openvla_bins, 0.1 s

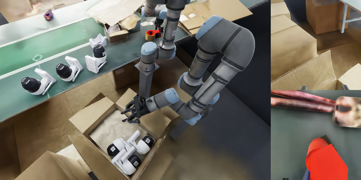R 231 -594 1481, 0 53 85, 33 80 -50, 87. L -69 155 830, -84 42 35, -20 -83 52, 44. Camera 995, 0 -53 -85

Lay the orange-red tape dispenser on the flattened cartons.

128 128 128 129 128 128 137 128 128 128 128 128 128 127
